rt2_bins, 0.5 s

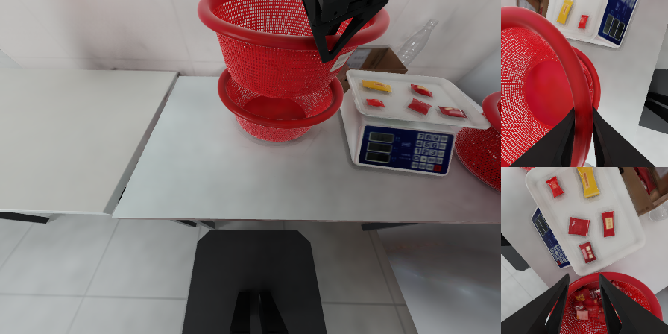R 496 -505 216, 20 24 -95, 80 -60 2, 45. L 465 -82 262, 34 -30 -89, -94 -16 -30, 22. Base. Camera 221 25 348, 49 0 -87, 1 -100 1

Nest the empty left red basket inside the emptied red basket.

0 128 128 128 128 128 128 140 131 123 110 129 129 131 255 128 128 128
